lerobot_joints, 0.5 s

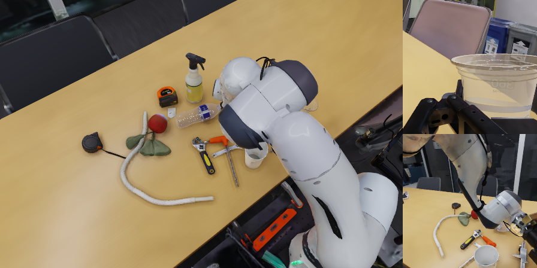R joints 19 50 -34 -110 -40 103 -39, 396 -322 126, -63 -75 -20, -77 64 3, 75. Camera 36 390 1057, 44 -30 -85, -57 -82 0
{"j1.pos": 19.2, "j2.pos": 49.5, "j3.pos": -33.9, "j4.pos": -109.5, "j5.pos": -40.4, "j6.pos": 102.9, "j7.pos": -38.8, "grip.pos": 84}

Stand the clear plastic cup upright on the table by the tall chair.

{"j1.pos": 4.2, "j2.pos": 60.9, "j3.pos": -35.3, "j4.pos": -93.7, "j5.pos": -33.1, "j6.pos": 97.5, "j7.pos": -43.1, "grip.pos": 84}
